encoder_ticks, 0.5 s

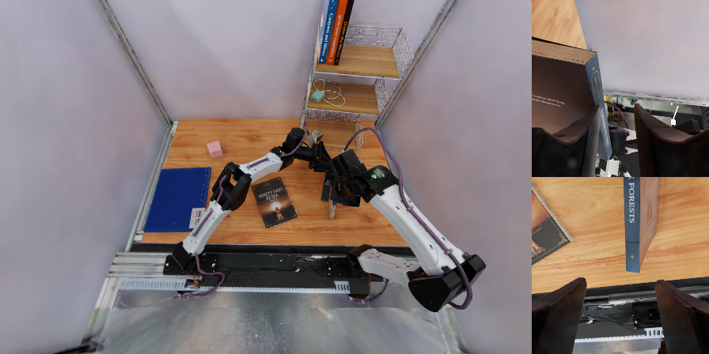R joints 27 66 66 -71 10 36, 198 -219 183, 39 0 -92, -16 -98 -8, 64. L joints -43 148 122 9 54 -75, 350 -239 162, -15 -98 -16, -4 -15 99, 27. Camera -114 11 864, 51 2 -86, 2 -100 -1
2358,2794,2801,1241,2157,2455,64,1558,3731,3435,2152,2666,1192,27

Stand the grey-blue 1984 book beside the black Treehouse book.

2354,2801,2823,1247,2216,2453,64,1558,3742,3420,2141,2652,1200,27
